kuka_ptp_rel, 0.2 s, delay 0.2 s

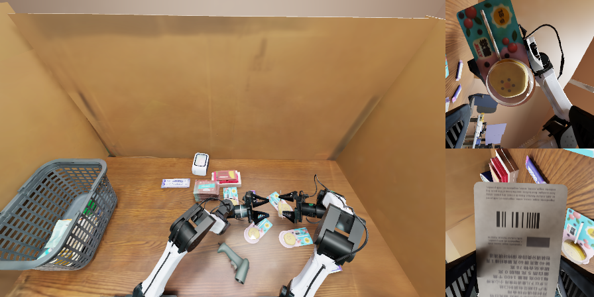R joints -33 119 81 -76 -66 -1, 358 -296 138, 36 85 -39, -53 -15 -83, 77. L joints -42 139 72 81 45 -114, 331 -213 161, 3 -98 17, 27 17 95, 97. Camera -45 -14 913, 71 0 -71, 1 -100 1

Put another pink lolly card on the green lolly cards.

R: PTP_REL {A1 0.04, A2 -0.14, A3 -0.12, A4 0.03, A5 0.01, A6 -0.22}
R: GRIP(71.7)
L: GRIP(96.7)
